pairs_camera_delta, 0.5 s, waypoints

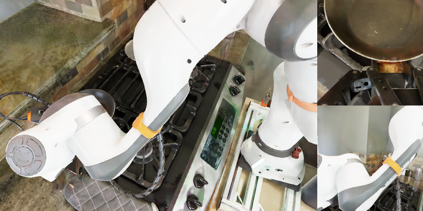R -236 103 674, -6 6 100, 99 -15 7, 41. Camera 685, 0 -61 -79

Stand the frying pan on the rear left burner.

position x=-9 y=+3 z=+5 rotation rx=+0.1 ry=-1.9 rz=+1.3 grip=-40
